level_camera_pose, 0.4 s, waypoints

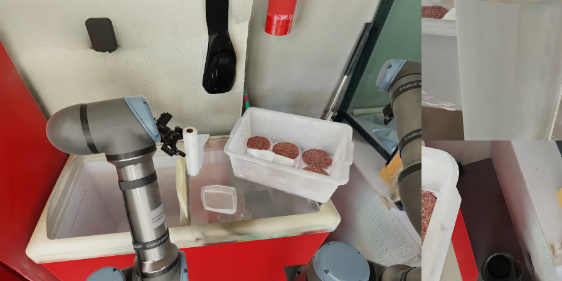R 628 483 623, 6 95 30, 98 0 -18, 88. L -92 714 744, 86 42 -29, -31 0 -95, 88. Camera 856, 0 67 75, 100 0 0
R657621406506595530598500482088 L477678436586542471469500405088

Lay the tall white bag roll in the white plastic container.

L478678436586542471468500405022
